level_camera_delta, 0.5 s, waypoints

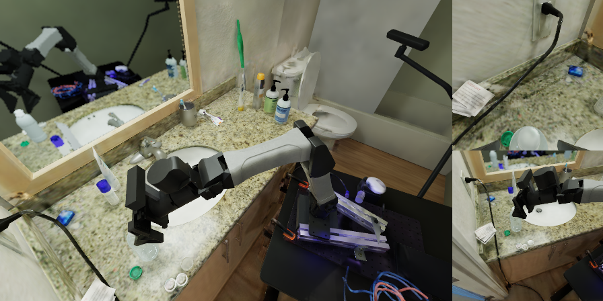R -219 516 240, -86 45 -24, -27 0 96, 74. Camera 671, 0 70 71, 100 0 0

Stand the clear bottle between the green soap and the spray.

R487502496500500502500
